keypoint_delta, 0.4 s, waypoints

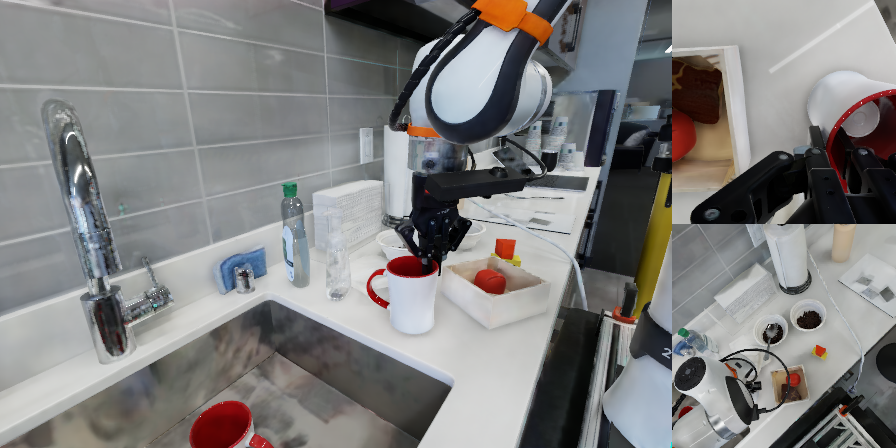R 154 252 502, 1 100 -1, -96 0 -28, 9. Camera 353, -1 31 95, 100 4 0

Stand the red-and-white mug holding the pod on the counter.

R501501509491500498509500502
